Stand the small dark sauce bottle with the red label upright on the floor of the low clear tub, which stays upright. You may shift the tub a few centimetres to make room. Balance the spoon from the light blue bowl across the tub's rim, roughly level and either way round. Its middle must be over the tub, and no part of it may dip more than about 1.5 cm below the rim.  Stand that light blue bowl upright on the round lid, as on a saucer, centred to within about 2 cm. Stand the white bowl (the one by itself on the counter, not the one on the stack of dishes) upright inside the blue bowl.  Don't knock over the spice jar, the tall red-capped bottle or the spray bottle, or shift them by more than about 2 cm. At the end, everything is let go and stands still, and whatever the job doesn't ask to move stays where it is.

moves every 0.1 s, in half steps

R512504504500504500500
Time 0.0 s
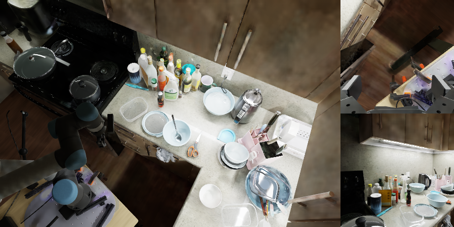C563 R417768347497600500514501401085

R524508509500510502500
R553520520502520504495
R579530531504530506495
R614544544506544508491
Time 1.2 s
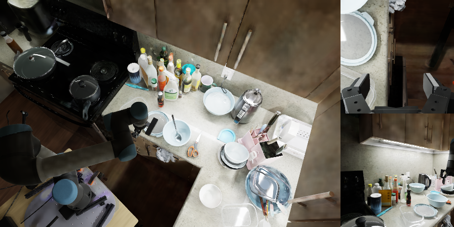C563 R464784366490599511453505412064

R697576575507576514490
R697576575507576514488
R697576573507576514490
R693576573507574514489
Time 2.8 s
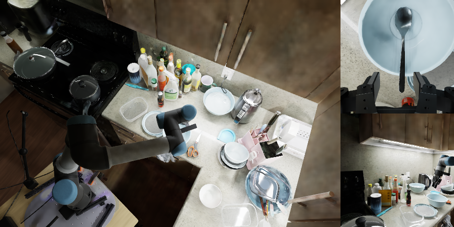C563 R518804386490596526407500464042

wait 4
R496516502
R492532502498502500500
R484570505
R476604509498504500500
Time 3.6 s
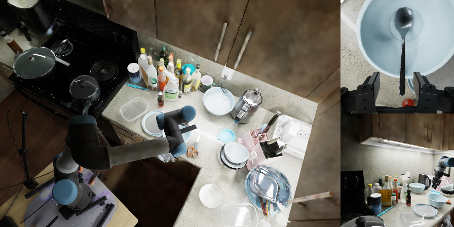C563 R517808386490596526406500465042

R469636517
R465658523500506500500
R469650525
R475636525
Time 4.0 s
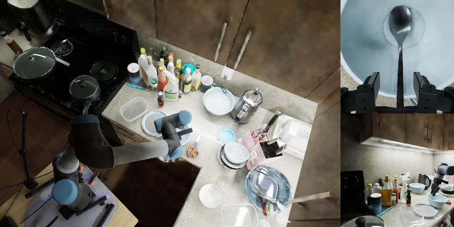C563 R514824389491596526406500467042

R481604521
R485576517
R490548512498500502486
R492528506498498502486
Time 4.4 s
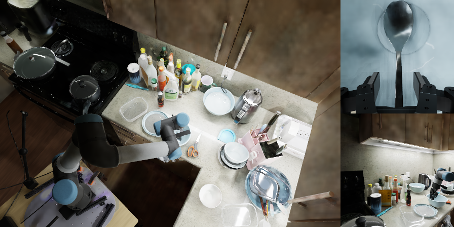C563 R513834391491596527405500468042

R492514504498498502460
R494508502500498502460
R496504502500500500467
R496502502500500500472
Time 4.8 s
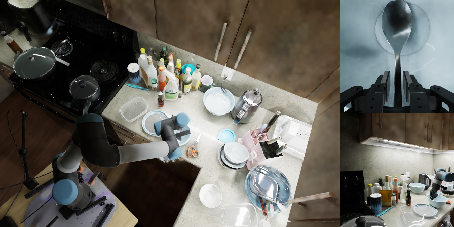C563 R513836391491596526405499468014

R496502502500500500482
R496502500500500500491
R496502500500500500491
R498502500500500500491
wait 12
R498488498488500498491
R498474496478500493491
R498444494452500486491
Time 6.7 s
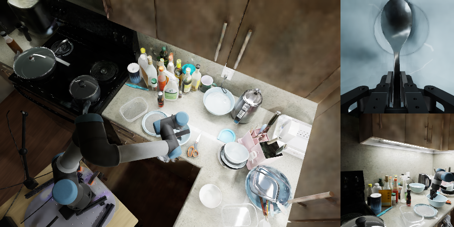C563 R512835391491597522405499468009

R500414494433500477491
R496394496415500471491
R490380500405500464491
R472384509415496467491
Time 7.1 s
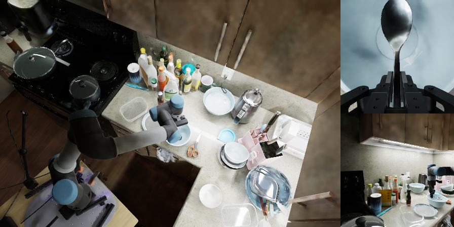C563 R511826390501600490405498468009

R453392518429494471491
R415414535453490480491
R382436550472488487491
R349454564486486491491
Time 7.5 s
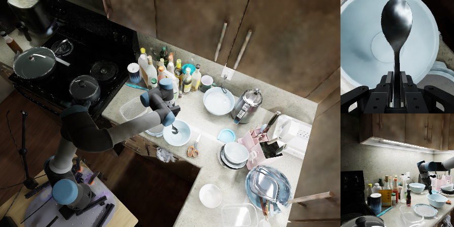C563 R502816394510594468406498465009

R325466572494484494491
R309476577498482496491
R301480579498482498491
R297484580500482498491
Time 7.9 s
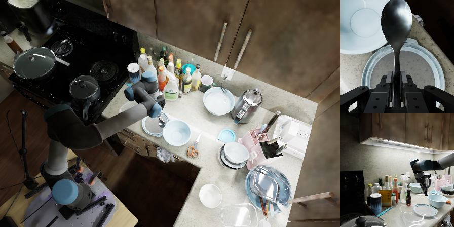C563 R480813403514593467409499458009

R295484580500482498491
R297486580500482500491
R299486579500484500491
R319488569500486500491
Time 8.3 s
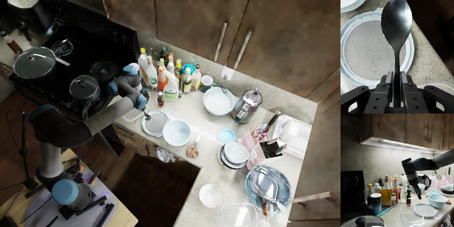C563 R456812413517593467413499451009

R340488562502486500491
R374490547502490500491
R405490534502492500491
R439492522
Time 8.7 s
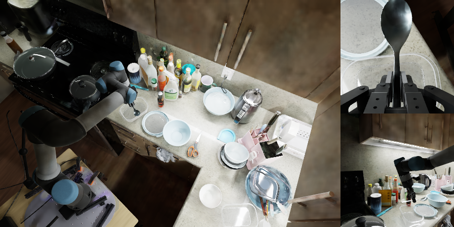C563 R440812420518593468415499447009

R464492513
R480492505
R490492502
R496492500
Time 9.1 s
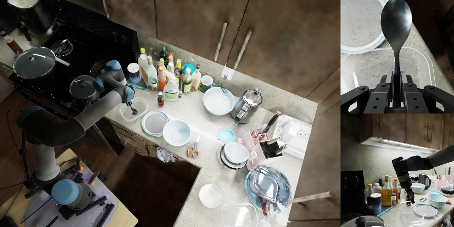C563 R437812421518593469416499446009

R498494500
R498494498
R500496498
R500498498
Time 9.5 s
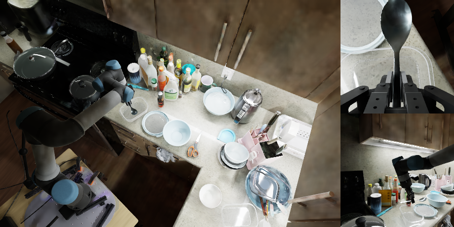C563 R436811421518593469416499446009

R500498500
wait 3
R502518500
R500534502
R500572502
R500606502
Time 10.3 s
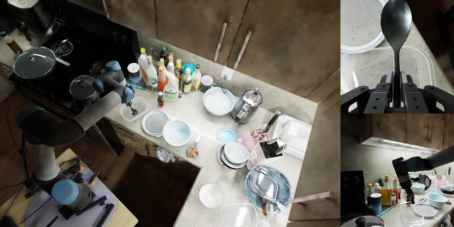C563 R436814421519593469415499447009

R500622500
R498628500
R498608500
R498586500
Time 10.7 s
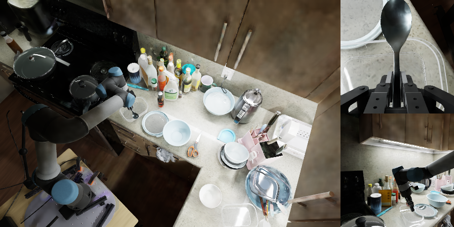C563 R437827421519593469415499447009

R498558500498500500523
R498538498498500500523
R498524498498500500523
R498514498498500500523
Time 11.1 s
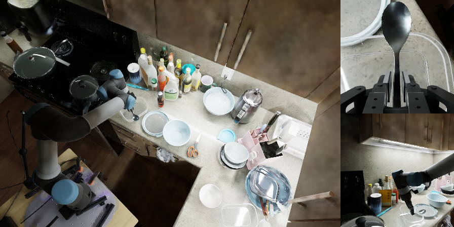C563 R436832421519593469415499447022

R498510498500500500518
R500508498
R500508500
R500506500
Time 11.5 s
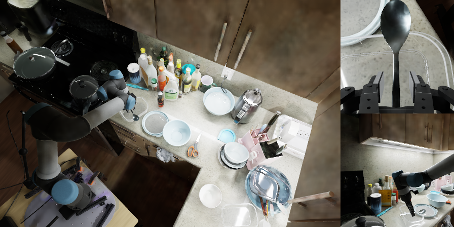C563 R436833421519593469415500447032

hold
hold
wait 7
R500484500
R500470500
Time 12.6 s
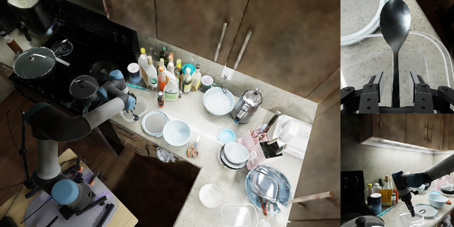C563 R436833421519593469415499447032

R502440500500488496500
R502416502500474494500
R508404504501448486509
R510402506501426480509
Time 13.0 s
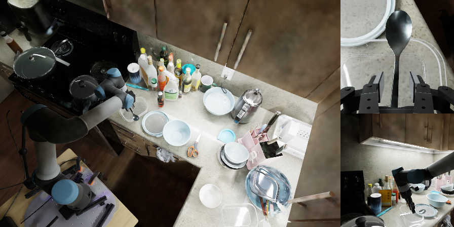C563 R436826421523593471421501438032

R526414505499408476515
R538424505499398472515
R564440506499392470515
R584452507499390470512
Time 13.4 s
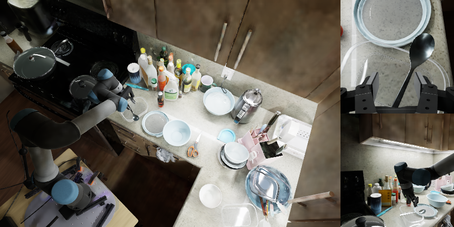C563 R441817422542590485453507412046

R598464508499388470514
R606472506499386468512
R610476506499386468515
R612480506499386468513
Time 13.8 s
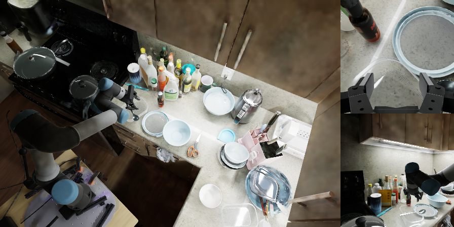C563 R453814423554584508499510401057

R612480506499386468515
R610482506499384466513
R610484506499384466515
R608486506499386466512
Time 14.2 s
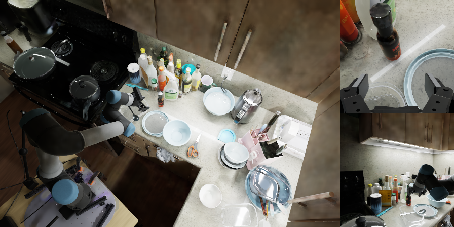C563 R467812424553577534546507412070

R592488505501402472511
R578492503501418476509
R552494502501444484505
R532498499500464490500
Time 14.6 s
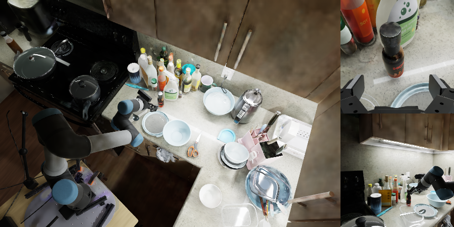C563 R476811425545572552575501434079

R518498501500480494500
R512498500500490496500
R508498500
R506496500
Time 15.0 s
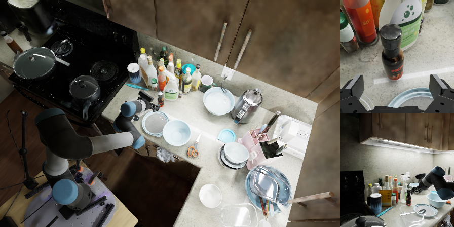C563 R477811425543572555579500439080

R504496500
hold
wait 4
R506512510
R511522518
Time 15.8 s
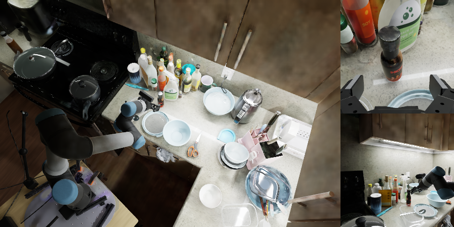C563 R478811425543571555579500439080

R524548541
R536570559
R547590576
R555604586
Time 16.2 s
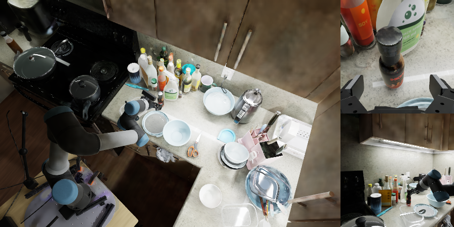C563 R482818431543571555579500439080

R551596578
R545586570
R534566551
R525548537
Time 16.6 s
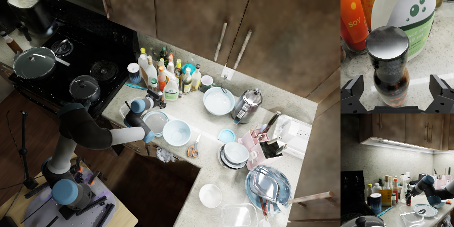C563 R488828440543571555579500439080

R513530523500500500484
R506518512500500500484
R502510506500500500460
R500504504500500500460
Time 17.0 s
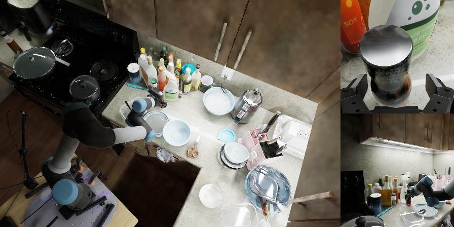C563 R490831442543571555579500439068

R498502502500500500460
R498502502500500500460
R498502502500500500460
R498502500500500500460
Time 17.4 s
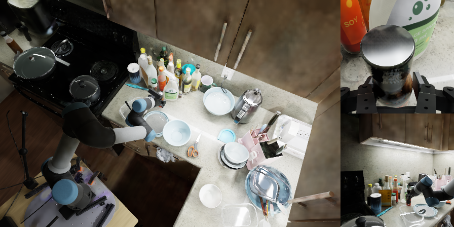C563 R489831442543571555579500439040

R500502500500500500460
R500502500500500502460
hold
hold
hold
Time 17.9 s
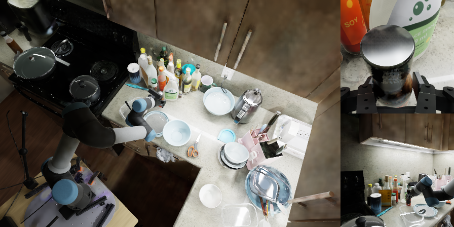C563 R489831442543571556579500439040

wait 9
R498490498
R496476498
R494446496500498500490
R492416496500496500490
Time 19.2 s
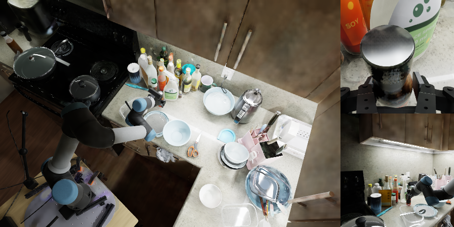C563 R489829442543572555579500439040

R478380493500494498490
R464352491500492498490
R417376479500490498490
R373406469500490498490
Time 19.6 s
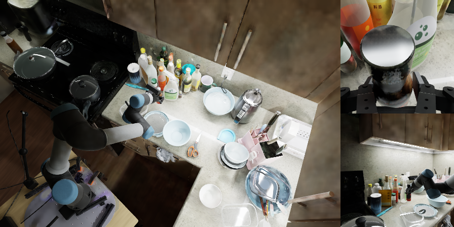C563 R485815441541572556581500441040

R341444460500488500490
R324472455502490500490
R333486458502490500490
R347492462502492498490
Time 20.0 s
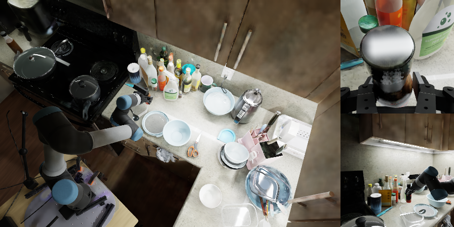C563 R465811436538572558583500445040

R381494470502494498490
R409494477
R443494484
R466494489
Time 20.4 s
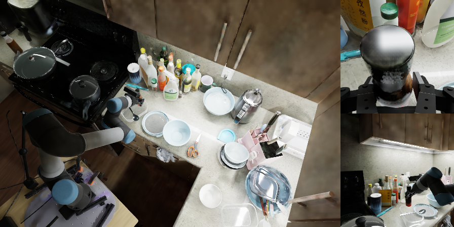C563 R453812434537571559584500446040

R482492493
R490492496
R496492498
R500494498
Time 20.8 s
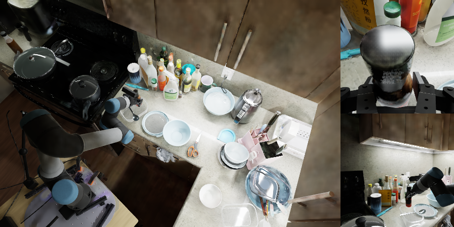C563 R451811433538571559585500447040

R502496500
hold
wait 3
R502516500
R502530500
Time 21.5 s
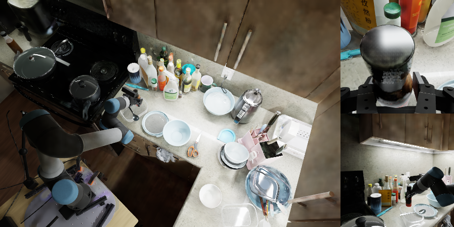C563 R452811433538571560584500447040

R502564502
R500594500
R500608500
R498612498
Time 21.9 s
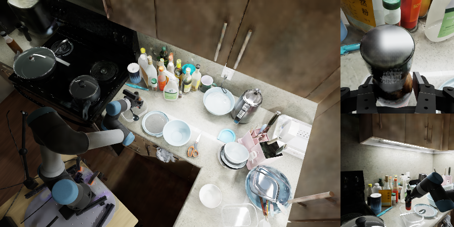C563 R452819433538571560584500446040

R498594498
R498574498
R498550498498500502536
R498532498498500502536
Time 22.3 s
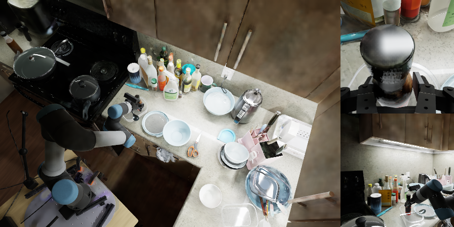C563 R452828433538571560584500446040

R496520496498500502536
R496514496498500500536
R498510498498500500536
R498508498500500500521
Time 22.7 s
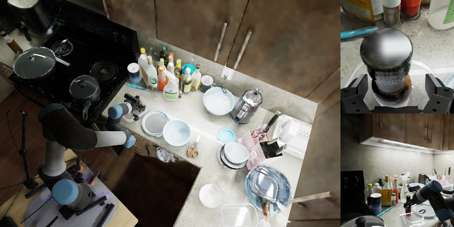C563 R452829433538571559584500446073

R498506498500500500506
R498504500
hold
hold
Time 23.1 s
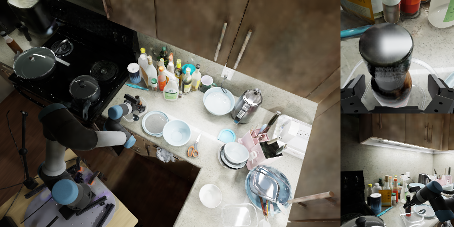C563 R452830433538571559584500446076

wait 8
R494488490
R489478482
R476450459
R464428439
R488416399500514512500
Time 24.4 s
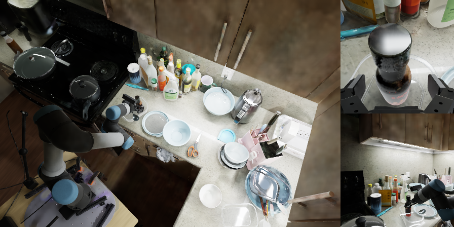C563 R449826429538571559584500446076

R513414368501528522500
R556430344503548538491
R592446329506564550491
R619462322506576556485
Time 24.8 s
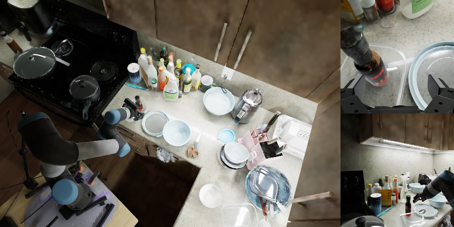C563 R454817412537576554574511433074

R635470319508582562485
R641476317508584564486
R645476317508586564489
R649476317508586564488
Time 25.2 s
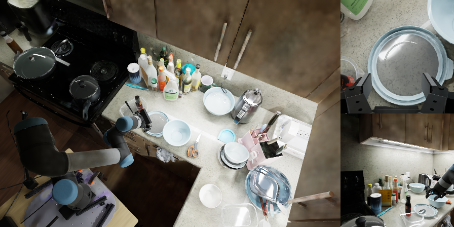C563 R471814391533584544541529414060

R649474317508586564490
R649474319508586564488
R647472321508584562489
R634474337506576556490
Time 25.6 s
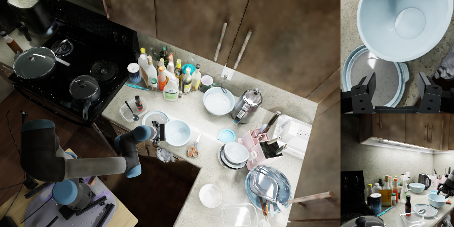C563 R488812370523590536500537407050

R620478352506570550491
R594482385505554540494
R571488413503542530500
R548492444503526520500
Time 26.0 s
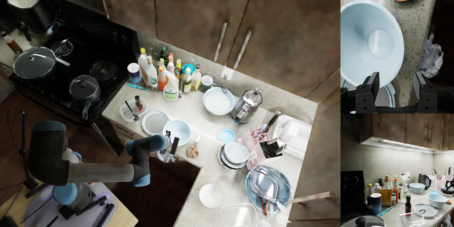C563 R500810355515593533470536412043

R529494465502516512500
R517496481502508506500
R510498488
R506498494
